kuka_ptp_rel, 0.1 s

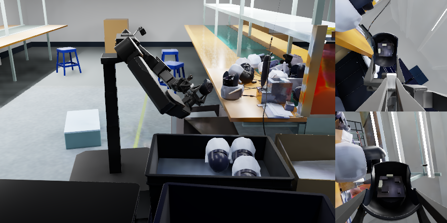R joints -36 33 81 -75 78 -53 58, 578 -127 84, 77 27 57, -57 -10 82, 69. L joints 44 -34 -87 92 104 -26 21, 521 -16 82, 47 -85 22, -55 -9 83, 12. Torso joints 121. Base. Camera 99 -2050 658, 12 93 -34, 99 -13 0

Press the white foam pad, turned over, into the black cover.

R: GRIP(56.8)
L: PTP_REL {A1 0.90, A2 1.48, A3 0.00, A4 -0.70, A5 0.66, A6 1.03, A7 -0.48}
L: GRIP(4.8)
